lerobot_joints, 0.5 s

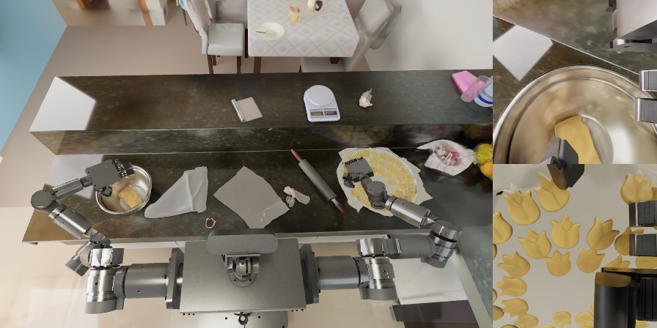R joints -80 17 -141 107 142 33 85, 494 -597 53, -17 -24 -96, -90 44 4, 58, tips -59 -58 142, -73 -123 140, -50 -143 139, -6 -90 63. L joints -103 -51 -144 80 -94 -113 -82, 455 558 195, 13 35 -93, 87 -49 -6, 75, tips -58 71 137, -72 152 129, -52 182 130, -11 105 32. Camera -102 6 1257, 50 -3 -86, -4 -100 2
{"right_j1.pos": -80.2, "right_j2.pos": 16.7, "right_j3.pos": -140.6, "right_j4.pos": 107.2, "right_j5.pos": 141.7, "right_j6.pos": 33.4, "right_j7.pos": 84.7, "right_grip.pos": 47, "right_thumb_x.pos": -59.1, "right_thumb_y.pos": -57.6, "right_thumb_z.pos": 142.1, "right_index_x.pos": -73.3, "right_index_y.pos": -123.1, "right_index_z.pos": 140.0, "right_middle_x.pos": -50.1, "right_middle_y.pos": -143.0, "right_middle_z.pos": 138.9, "right_ring_x.pos": -5.7, "right_ring_y.pos": -89.7, "right_ring_z.pos": 62.9, "left_j1.pos": -103.1, "left_j2.pos": -50.6, "left_j3.pos": -143.7, "left_j4.pos": 80.3, "left_j5.pos": -93.5, "left_j6.pos": -112.8, "left_j7.pos": -81.9, "left_grip.pos": 58, "left_thumb_x.pos": -58.0, "left_thumb_y.pos": 70.8, "left_thumb_z.pos": 136.9, "left_index_x.pos": -72.3, "left_index_y.pos": 152.2, "left_index_z.pos": 129.2, "left_middle_x.pos": -52.1, "left_middle_y.pos": 181.7, "left_middle_z.pos": 129.9, "left_ring_x.pos": -11.0, "left_ring_y.pos": 104.9, "left_ring_z.pos": 32.4}

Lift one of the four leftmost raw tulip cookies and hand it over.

{"right_j1.pos": -81.2, "right_j2.pos": 16.0, "right_j3.pos": -139.3, "right_j4.pos": 106.2, "right_j5.pos": 139.1, "right_j6.pos": 30.1, "right_j7.pos": 87.0, "right_grip.pos": 49, "right_thumb_x.pos": -58.7, "right_thumb_y.pos": -58.0, "right_thumb_z.pos": 141.8, "right_index_x.pos": -73.5, "right_index_y.pos": -123.6, "right_index_z.pos": 140.2, "right_middle_x.pos": -50.0, "right_middle_y.pos": -142.8, "right_middle_z.pos": 138.8, "right_ring_x.pos": -5.7, "right_ring_y.pos": -89.7, "right_ring_z.pos": 62.9, "left_j1.pos": -103.0, "left_j2.pos": -50.5, "left_j3.pos": -143.4, "left_j4.pos": 80.1, "left_j5.pos": -93.4, "left_j6.pos": -112.8, "left_j7.pos": -81.6, "left_grip.pos": 59, "left_thumb_x.pos": -57.8, "left_thumb_y.pos": 71.2, "left_thumb_z.pos": 136.6, "left_index_x.pos": -72.2, "left_index_y.pos": 151.9, "left_index_z.pos": 129.1, "left_middle_x.pos": -51.8, "left_middle_y.pos": 181.1, "left_middle_z.pos": 129.9, "left_ring_x.pos": -11.0, "left_ring_y.pos": 104.9, "left_ring_z.pos": 32.3}
